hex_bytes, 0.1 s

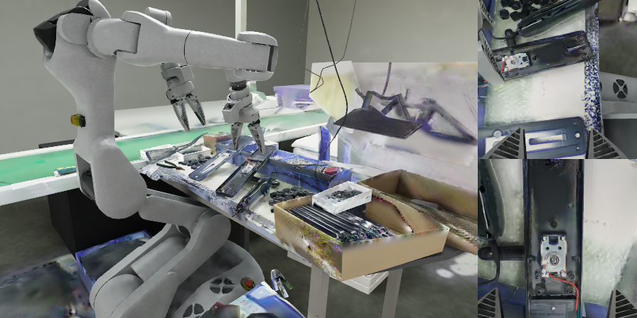R 41 329 1203, 17 96 22, -84 2 54, 104. L -159 244 1220, 37 92 -12, -74 22 -63, 61. Camera 459, 0 29 96, 100 -1 0

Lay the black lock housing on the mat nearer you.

8327F98EC7F583280322180D7EF7EE8098088027FA
